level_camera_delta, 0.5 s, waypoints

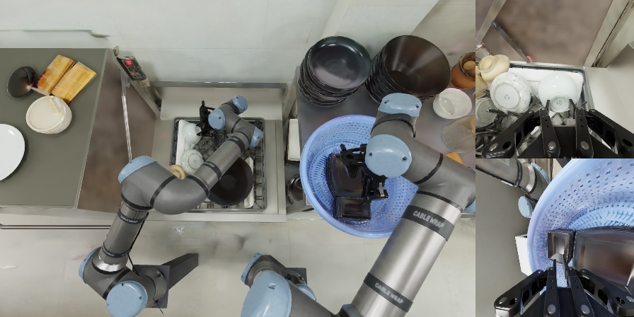R 379 730 97, 11 84 -53, 3 53 85, 18. L -210 1135 493, -69 72 -8, -11 0 99, 46. Camera 1268, -1 96 29, 100 1 0

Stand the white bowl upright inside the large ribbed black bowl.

R338434514470541520514 L513346425517518467460
